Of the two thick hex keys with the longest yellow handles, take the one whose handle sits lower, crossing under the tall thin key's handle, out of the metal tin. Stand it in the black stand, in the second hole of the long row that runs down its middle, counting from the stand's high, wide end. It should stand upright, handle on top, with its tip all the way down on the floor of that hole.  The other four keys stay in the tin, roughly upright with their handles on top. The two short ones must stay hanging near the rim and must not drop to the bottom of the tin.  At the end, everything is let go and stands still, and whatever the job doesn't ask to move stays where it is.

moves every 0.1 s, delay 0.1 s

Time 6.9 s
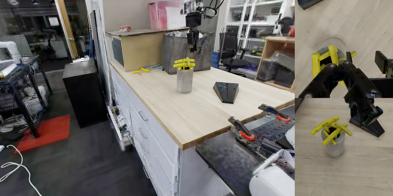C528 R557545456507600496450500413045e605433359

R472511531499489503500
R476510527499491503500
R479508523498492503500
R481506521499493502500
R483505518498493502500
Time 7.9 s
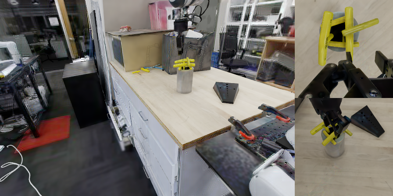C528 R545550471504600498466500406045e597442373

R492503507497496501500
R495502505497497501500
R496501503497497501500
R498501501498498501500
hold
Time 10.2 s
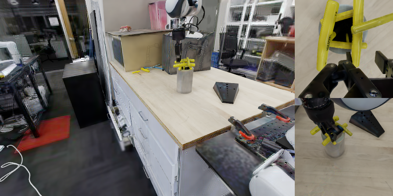C528 R543562474503600493469495405043e594449381

R499511506503501501492
R500511505503501500500
R500511503
R500511503
R500511502
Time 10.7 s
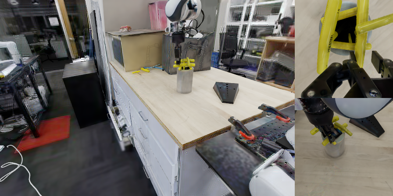C528 R543566475503600494469495405033e593451383

R500510502
R501508502
R501505502
R501503502
R501502502
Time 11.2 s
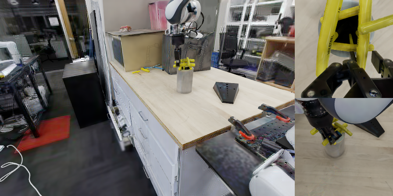C528 R543568475503600493469495405033e593452384

R501501502
R501502502
R501502500
R502502499
R503501498
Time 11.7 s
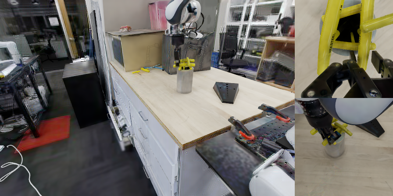C528 R542569476502600495469496405033e593452384

R503499499
R502498499
R502497499
R501497499
R501497499
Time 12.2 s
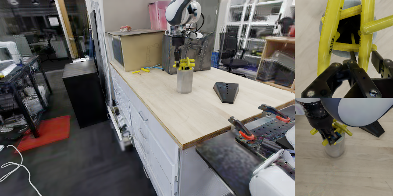C528 R543569476503600496468497405033e593452384

R501497499
R501498498
R501499498
hold
hold
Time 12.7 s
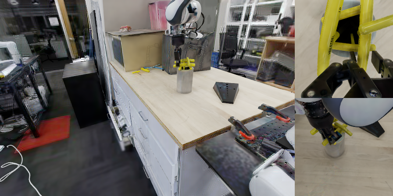C528 R543569475503600496468497405033e593451383

hold
hold
hold
R500500501500500501466
R500500501500500501466
R500500501500500501470
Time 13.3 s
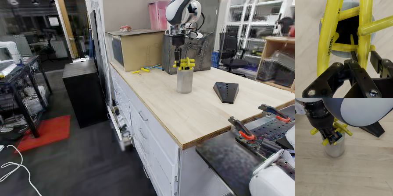C528 R543569475503600496468497405025e593451383

R499500500500500501479
R499500500500500501482
R499500500500500501482
R499500500500500501482
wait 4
R497497504499501501490
R494494507498502501490
R495493512497503503490
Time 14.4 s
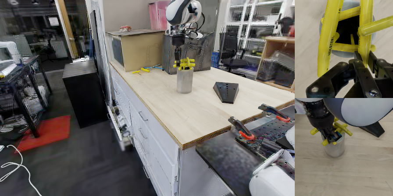C528 R543569475503600496468497405017e593451383

R496492516497504504490
R498495514497503503490
R499497514496502503490
R498500512495501503490
R497500512494501504490
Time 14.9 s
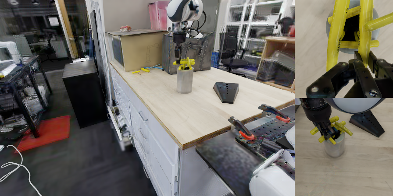C528 R544566479499600496463496407017e594451384

R496501511495500503490
R496501511494500503490
R496501511494500503490
R495501510494499502490
R495501510495499502490
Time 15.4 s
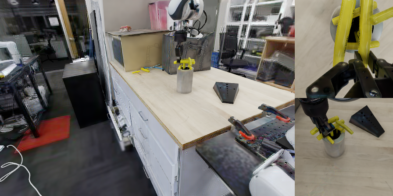C528 R545565481495600493460491409017e595453386

R495502508495498502490
R494502507496498502490
R494502506497498501490
R494502505497498501490
R494502505497498501490
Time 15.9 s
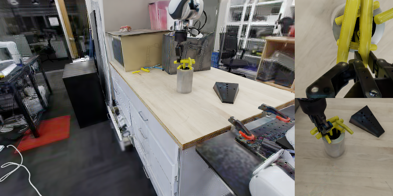C528 R545565482495599491460489409017e595455388

R494502505497498501490
R495501506
R496499506
R497498504
R498497502
